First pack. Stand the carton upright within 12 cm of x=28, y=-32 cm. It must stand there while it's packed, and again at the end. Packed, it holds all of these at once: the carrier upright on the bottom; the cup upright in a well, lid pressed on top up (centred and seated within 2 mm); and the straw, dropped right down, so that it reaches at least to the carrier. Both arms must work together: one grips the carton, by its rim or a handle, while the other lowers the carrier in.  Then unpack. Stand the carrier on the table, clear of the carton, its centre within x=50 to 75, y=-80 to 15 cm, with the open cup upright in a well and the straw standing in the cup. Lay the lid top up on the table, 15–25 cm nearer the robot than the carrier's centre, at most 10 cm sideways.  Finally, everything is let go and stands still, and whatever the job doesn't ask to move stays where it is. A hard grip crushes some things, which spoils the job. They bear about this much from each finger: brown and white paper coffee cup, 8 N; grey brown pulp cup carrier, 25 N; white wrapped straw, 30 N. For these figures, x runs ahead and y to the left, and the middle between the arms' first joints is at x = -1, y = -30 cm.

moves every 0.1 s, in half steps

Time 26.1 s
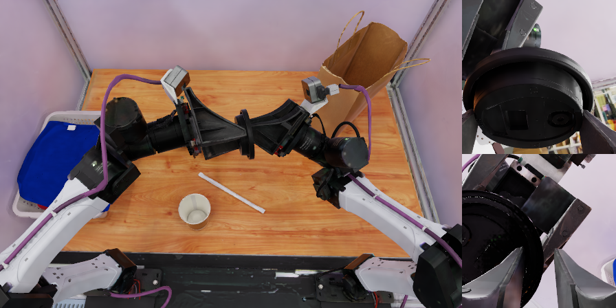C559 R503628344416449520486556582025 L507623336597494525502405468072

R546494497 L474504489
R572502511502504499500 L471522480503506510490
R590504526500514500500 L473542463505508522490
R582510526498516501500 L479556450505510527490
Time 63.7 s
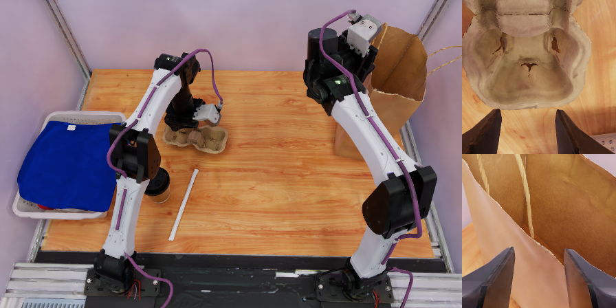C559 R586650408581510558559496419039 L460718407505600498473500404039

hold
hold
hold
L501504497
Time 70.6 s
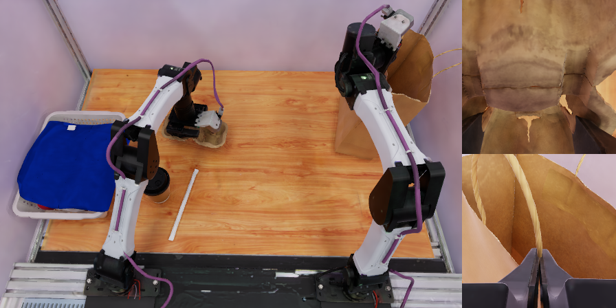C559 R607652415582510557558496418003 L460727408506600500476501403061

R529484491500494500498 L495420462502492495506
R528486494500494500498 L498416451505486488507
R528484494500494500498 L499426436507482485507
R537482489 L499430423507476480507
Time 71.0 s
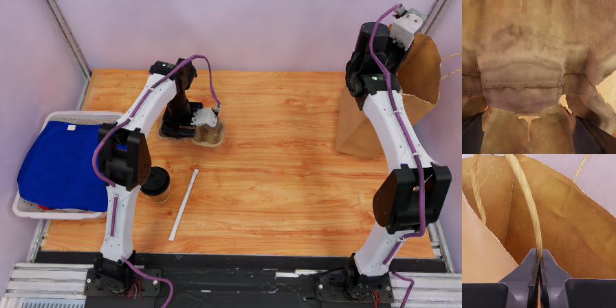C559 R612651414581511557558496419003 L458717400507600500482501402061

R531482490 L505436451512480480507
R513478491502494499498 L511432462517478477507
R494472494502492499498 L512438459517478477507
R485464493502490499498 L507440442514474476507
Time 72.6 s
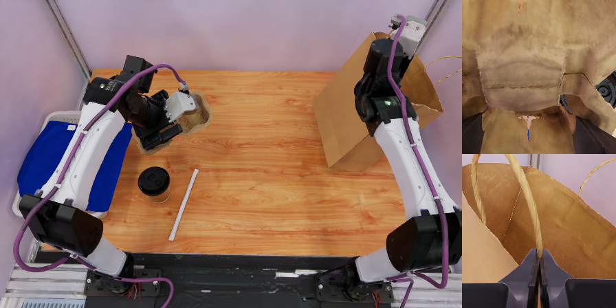C559 R599646403558513580581492442003 L454680375529590533540520411061

R400458471520444498498 L494402501506456469507
R392450465522440499498 L490400503505452468507
R392444465524438498498 L490406499502452467507
R393446467525436500498 L492416498501452468506
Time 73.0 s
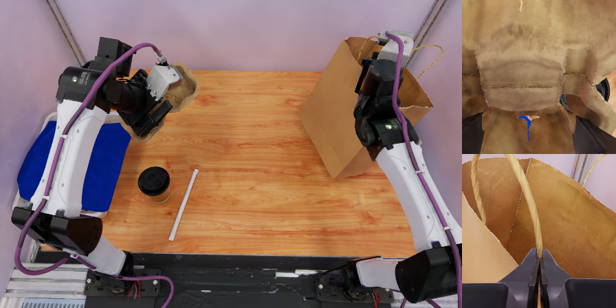C559 R586646397536512592593493464003 L451664376531583546562519424061

R394450469522436499498 L492428498498452467506
R392450470522434499498 L493432495498454467507
R391452468522434499498 L492434493500452466507
R390452466522434499498 L491434491500452466507
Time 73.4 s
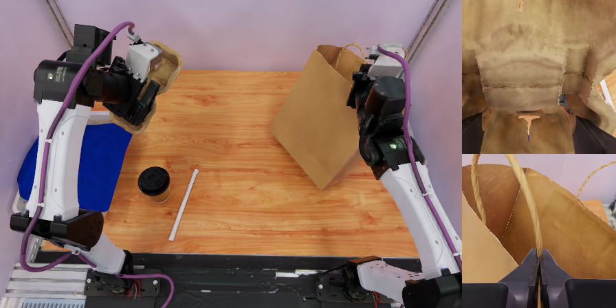C559 R575646392511510599599494490003 L448653375530578555581510442061

R391452464522434499498 L491434491502452467507
R390448462523434501498 L487434493502452467507
R391450459523434501498 L492456498501466477507
R390450457523432501498 L495478503499478485507
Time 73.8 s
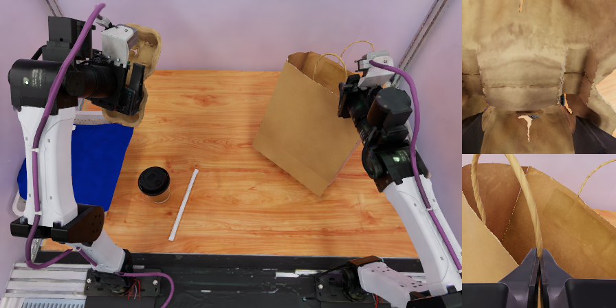C559 R562646387484508598598495517003 L446643373529573562591499459061

R391450455525432500498 L498498505498488492506
R390448453525432500498 L501502511498494496506
R390448449525432500498 L500498513502496499507
R389448447525432500498 L500498513503498501507
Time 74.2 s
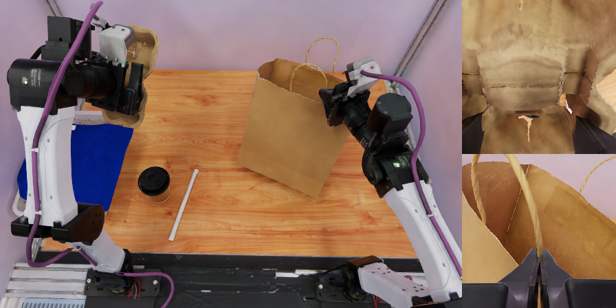C559 R549646382457506590590494543003 L446643372528574561593496462061

R390448444525432500498 L500496513503498501507
R390450441526432502498 L499494510504498500506
R391452439526432502498 L501492506504500500506
R391456439524434503498 L500494504504500500507
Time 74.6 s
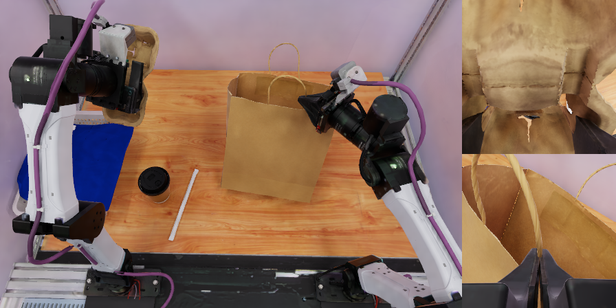C559 R536645374434503575575493566003 L446644373528574561593496463061

R389460440523434501498 L500494504504500500507
R389464442521434500498 L502494504504500500507
R417464457521450500498 L501494502504502500506
R423456455523454504498 L500496500503502501506
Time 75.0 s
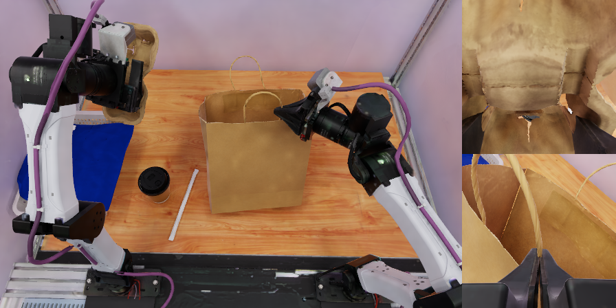C559 R523647368417505555555493583003 L446643374528573562593496463061

R429442454526458506498 L501498497502502499507
R426438452524456507498 L501498497500502500507
R444442464522466506498 L500498496500502500507
R453444469522472506498 L500500496500502500506
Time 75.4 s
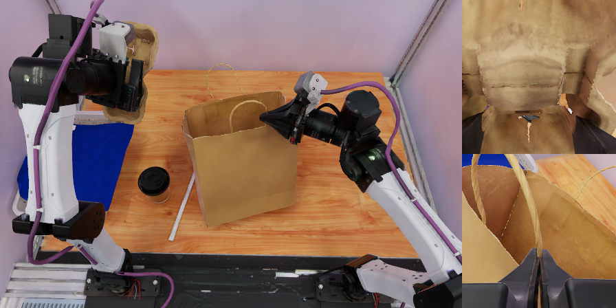C559 R515647364409504542542492591003 L446643374528573563593496463061

R459444470523476508498 L500500496500500500506
R456444469523474508498 L500500496500500500507
R458444473523476508498 L501502497500500500507
R465446478523480508498 L502504499498500501507
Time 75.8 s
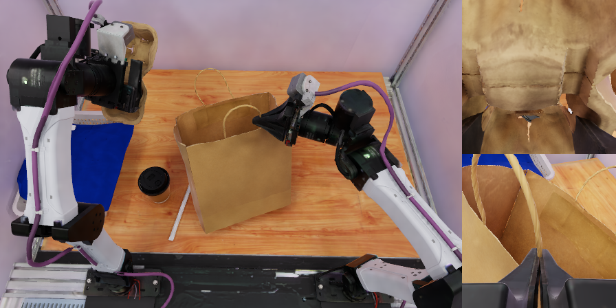C559 R511647361406504535534491594003 L446642373528572563593497463061

R469444476523482508498 L501506502498500501506
R470444478523482508498 L502504504498500501506
R470444478521482509497 L502504504498500501507
R468448479520482507498 L502502504498500501507
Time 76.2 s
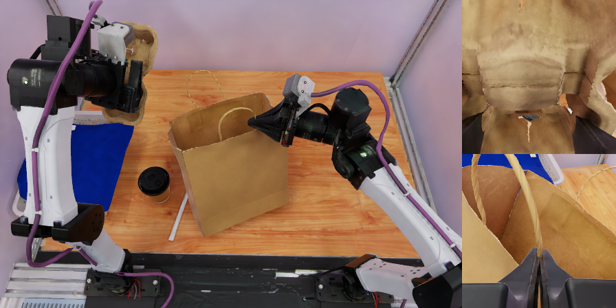C559 R508646360405503530530490595003 L446643373528573563593496463061

R474450482520484507498 L500502504500500500507
R480448484520488507498 L499502503498500501506
R485450485520490507498 L499502503500500500506
R486450487518492508498 L501502502500500500507
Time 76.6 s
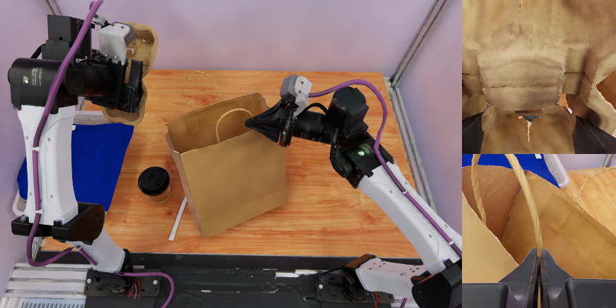C559 R507646359404503528528490596003 L446643374528573563593496463061

R486450487518492508498 L500500500500500500507
R486450487518492508498 L500500500500500500507
R487454489518492508498 L500500500500500500506
R492470493512494505498 L500500500500500500506
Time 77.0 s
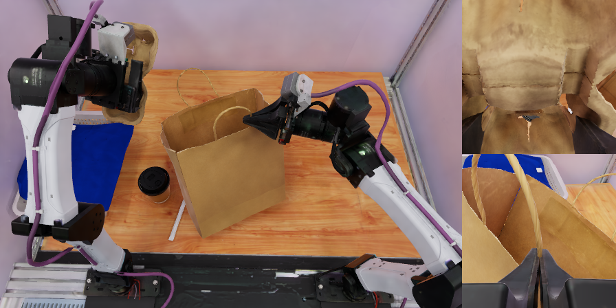C559 R505641357403499525525484596003 L446643374528573563593496463061

R496488497506498503498 L500500500500500500507
L500500500500500500507
R499506503 L500500500500500500507
R501508502 L500500500500500500506
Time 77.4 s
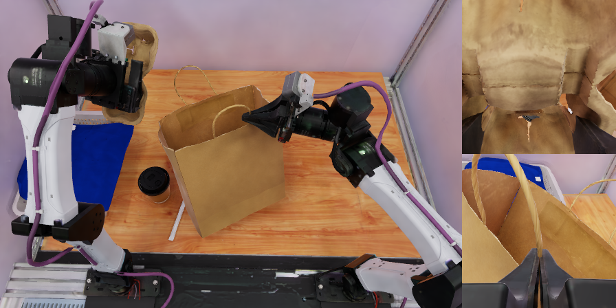C559 R505639357403496524524481595003 L446643374528573563593496463061

R501510502 L500500500500500500506
R501510502 L500500500500500500507
R501510502 L500500500500500500507
R500510500 L500500500500500500506
R500510500 L500500500500500500506
R500510500 L500500500500500500507
R500510500 L500500500500500500507
R500508500 L500500500500500500506
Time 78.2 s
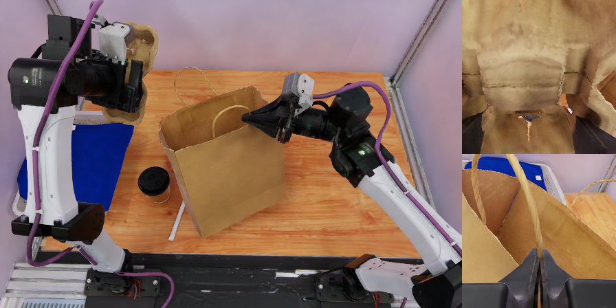C559 R505639357403497524524482595003 L446643374528573563593496463061

R500504500 L500500500500500500506
L500500500500500500507
L500500500500500500507
L500500500500500500506
R498518496499494498497 L500500500500500500506
R496536493499490498498 L500500500500500500507
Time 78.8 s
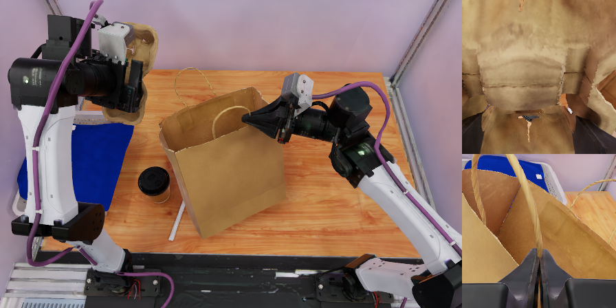C559 R505641357403498523524483596003 L446643374528573563593496463061

R498550496499490498498 L500500500500500500507
R500548500501492502498 L500500500500500500506
R503534505506496503498 L500500500500500500506
R504526507507498505498 L500500500500500500507
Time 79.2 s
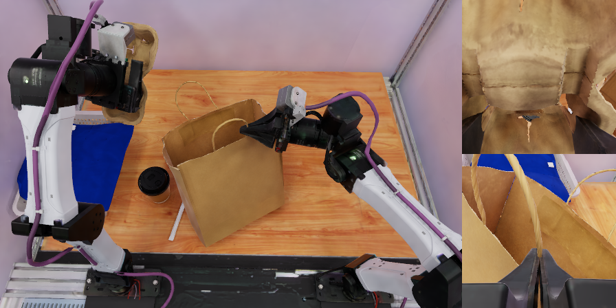C559 R504649356402499520520484597003 L446643374528573563593496463061

R517530486505500504498 L500500500500500500507
R530536463 L500500500500500500506
R541542441 L500500500500500500506
R545550432491500496498 L500500500500500500507
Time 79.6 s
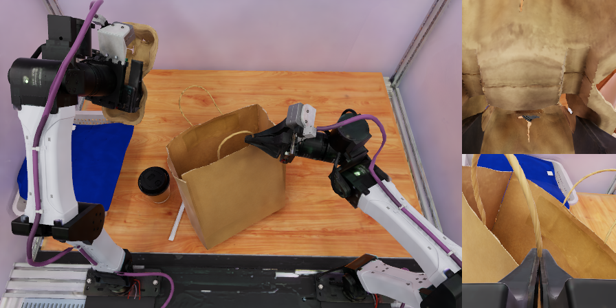C559 R507651350402493519520477595003 L446643374528573563593496463061

R542552436487502493498 L500500500500500500507
R538552445485502493497 L500500500500500500506
R530550459485502493498 L500500500500500500506
R525546466485502493498 L500500500500500500506
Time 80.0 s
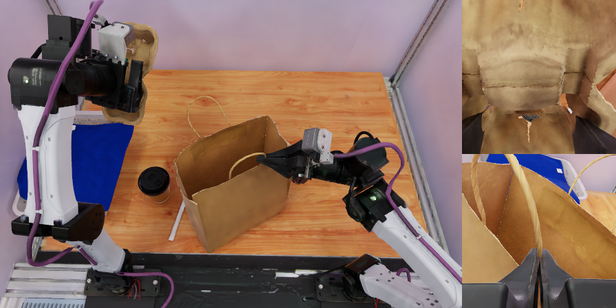C559 R513653340402492519520476595003 L446643374528573563593496463061

R520542473485502493498 L500500500500500500507
R519544476482502492498 L500500500500500500507
R515546481481502490498 L500500500500500500506
R512548484481500490498 L500500500500500500506
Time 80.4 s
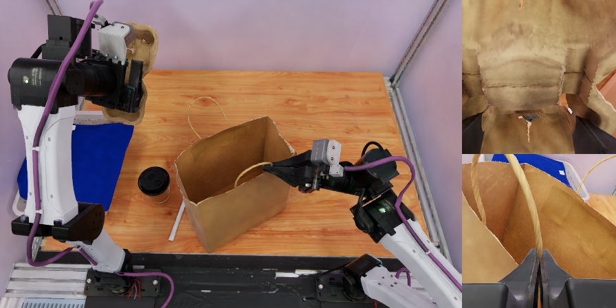C559 R516653335402491519520475595003 L446643374528573563593496463061

R511546487481502490497 L500500500500500500507
R508544493482502492498 L500500500500500500507
R504538500481502490498 L500500500500500500506
R500534504481502490498 L500500500500500500506
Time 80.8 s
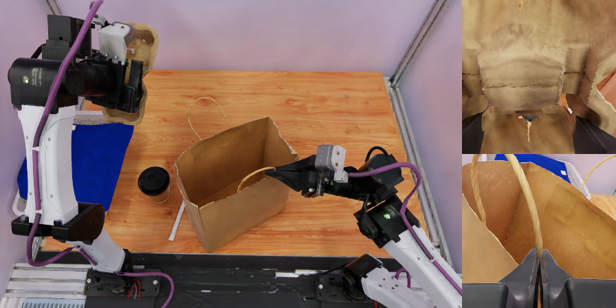C559 R517653333402491518520474595003 L446643374528573563593496463061

R501530506481500490498 L500500500500500500507
R499526507481502490498 L500500500500500500507
R499526507482502492498 L500500500500500500506
R499526507482502492497 L500500500500500500506
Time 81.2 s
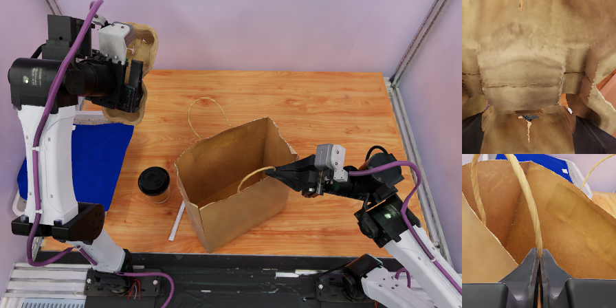C559 R517653333402492518520475595003 L446643374528573563593496463061

R499526507485502493498 L500500500500500500506
R499526507485502493497 L500500500500500500507
R499526507485502493498 L500500500500500500507
R499526507485502493498 L500500500500500500506
R499526507485502493498 L500500500500500500506
R501526506485502493498 L500500500500500500506
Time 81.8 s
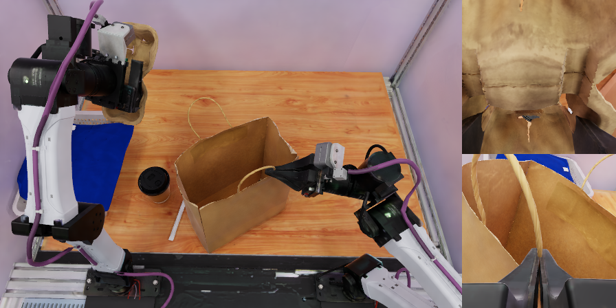C559 R517653333402493519520476595003 L446643374528573563593496463061

R501526506485502494498 L500500500500500500507
R502524504488502495498 L500500500500500500507
R500522504488502495498 L500500500500500500506
R502522504489502497498 L500500500500500500506
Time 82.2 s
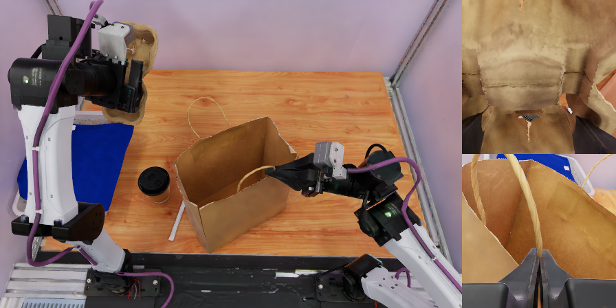C559 R517653333402493519520477595003 L446643374528573563593496463061

R499522507489502497498 L525500484500512500507
R498522508491502496498 L551500468500522500507
R496522509491502496497 L573500451500532500506
R496522509491502496497 L557496455500526500506
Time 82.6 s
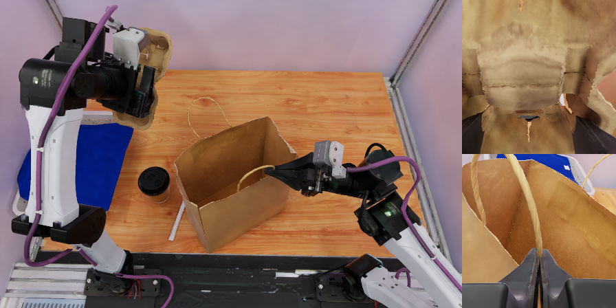C559 R516653333402494519520477595003 L454644370534574558589496454061

R495522512491502496498 L554492452504526498506
R492522514491502496498 L556492449504528498507
R490520515491502496498 L572496440502534499507
R490516515491502496497 L582492437504538498506
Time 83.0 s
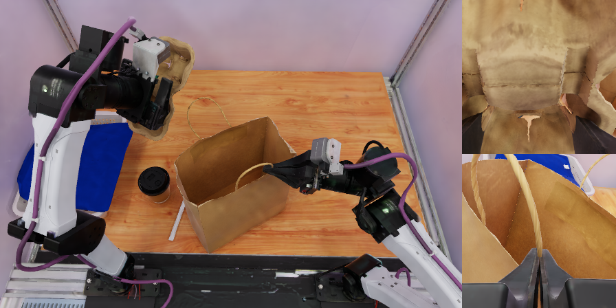C559 R515653334402494519520478596003 L464644363542574553581496441061

R492510514492502498498 L579494441502538499506
R494504510492502498498 L576496443502536499506
R497502506492500498498 L576500443500534500506
R497500504495500498497 L576504443500534500506
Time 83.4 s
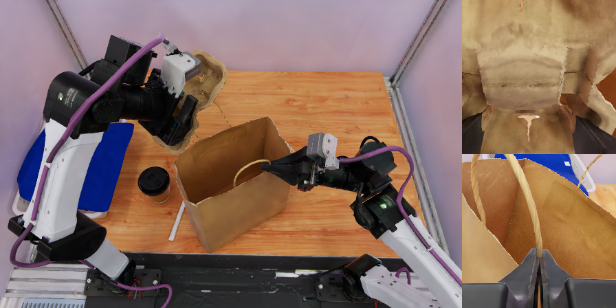C559 R515653336402496519519480596003 L477643354552573544567496426061

R498502501 L574506444499534503507
L549506464499522503506
L547520470498520505506
L548534471495518507506
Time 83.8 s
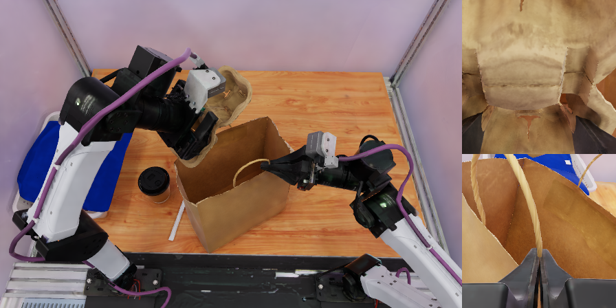C559 R514653336402496519519480596003 L486645347557575535556496417062

L556542465494522510506
L545560471492518514506
L528572485489510517506
L514580497490504519507
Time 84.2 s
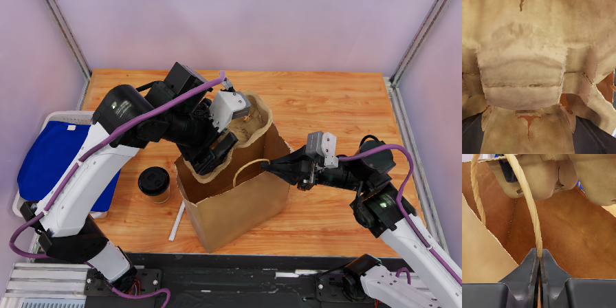C559 R514653336402496519519480596003 L493656342553582524547495412062

L506578499491502521506
L504576498493502520506
L499570498492500518506
L496578497491500521506
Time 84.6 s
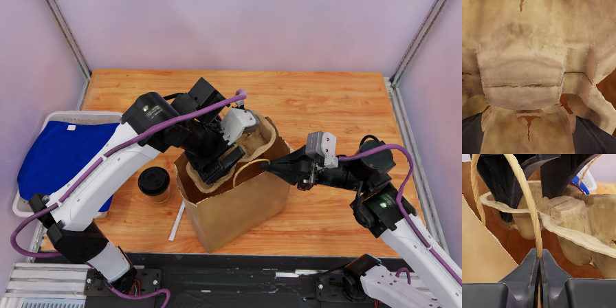C559 R514653336402496519519480596003 L493668341543589518547495412062

L498580496489500522506
L500580496489500522506
L500586496488500525506
L501592497488500527506
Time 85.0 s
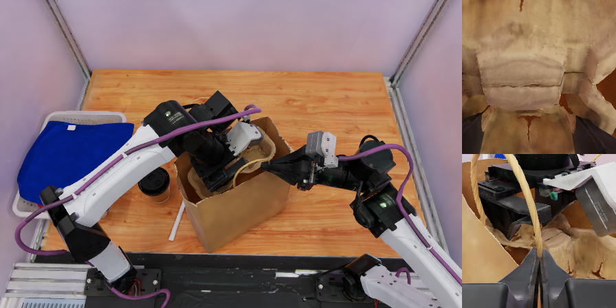C559 R514653336402496519520481596003 L493680341533594512547495412062

L500588496487498526506
L501590493487498526506
L499592489487498526506
L498584488488498525506
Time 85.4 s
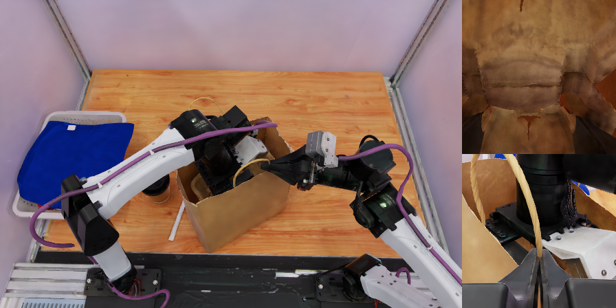C559 R514653336402496519520481596003 L493694340521598506547495412062

L499588485487498526506
L499590482485496527506
L498584480487496526506
L497584479490496519506
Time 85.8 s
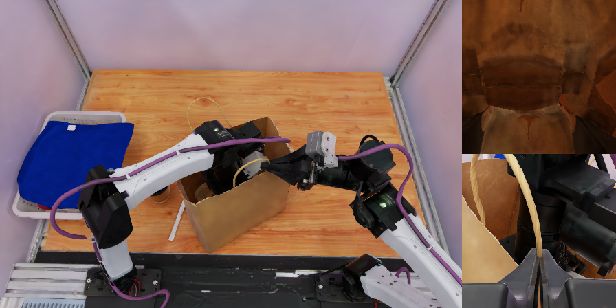C559 R514653336402496519520481596003 L494707339510599500548495412062

L498580476493498513506
L494582481498496508506
L498580488498496505506
L497566495499496503506
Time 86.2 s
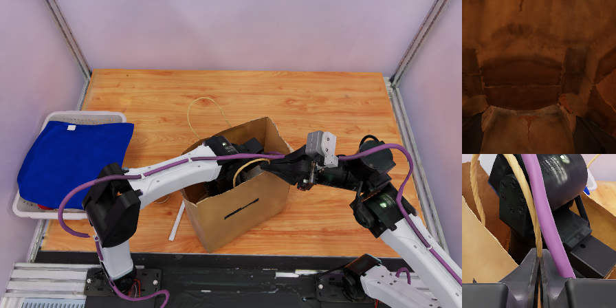C559 R514653336402496519520481596003 L494719336507600498548494412062

L499558498499498503506
L496550497499498503506
L494546494497498504506
L489536492497498506506
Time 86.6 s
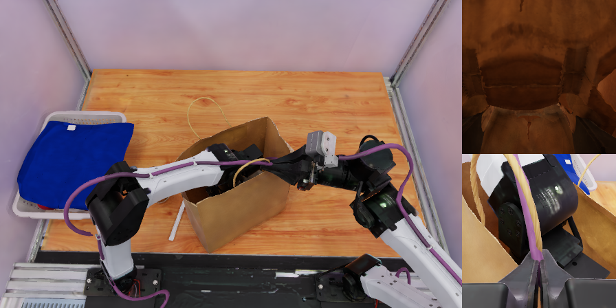C559 R514653336402496519520481596003 L495726337509600498548494412062

L489530492497498506506
L489526492497498506506
L485528490497498506506
L483530489496498509506
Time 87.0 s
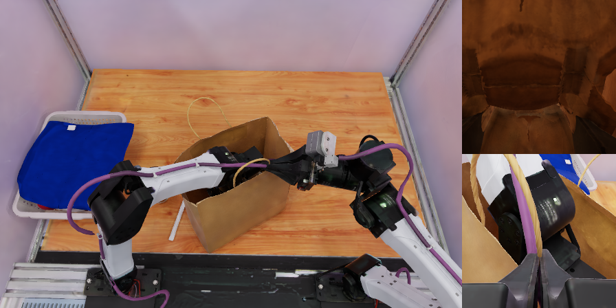C559 R514653336402496519520481596003 L496729337510600499548495412062

L483530489496498509506
L484528491496498509506
L484524488495498507506
L483518489495498507506
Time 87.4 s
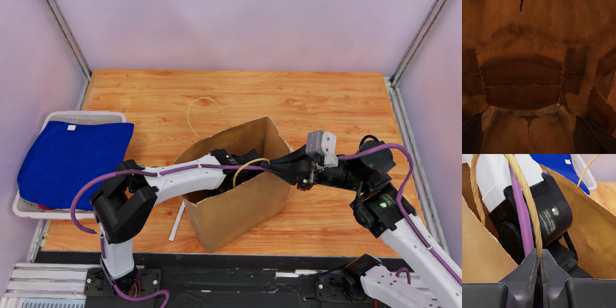C559 R514653336402496519520481596003 L496731337510600499548495412062

L482512487495498507506
L482510487496498509506
L482508487496498509506
L480508488496498509506
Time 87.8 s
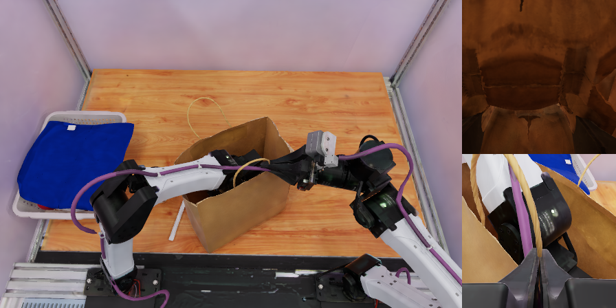C559 R514653336402496519520482596003 L496732337510600499548495413062

L482508487496498509506
L484506488495498507506
L488504491497498506506
L489502492497500504506
